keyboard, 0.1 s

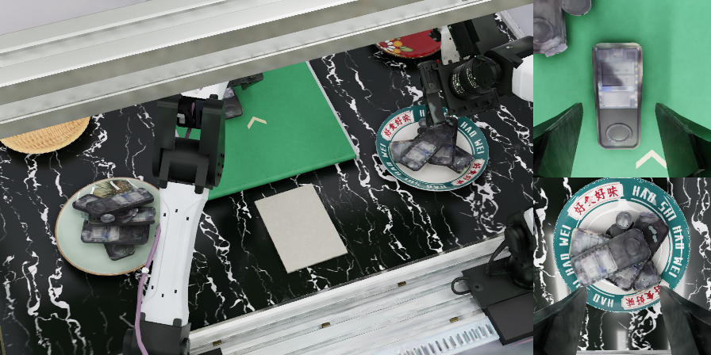R 307 1062 944, -18 83 53, 94 0 33, 64. L -82 1141 1084, -20 82 54, 94 0 34, 68. Camera 1198, 0 80 61, 100 0 0

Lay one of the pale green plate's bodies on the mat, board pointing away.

L> a6 r8 s11 k2 e3 l1
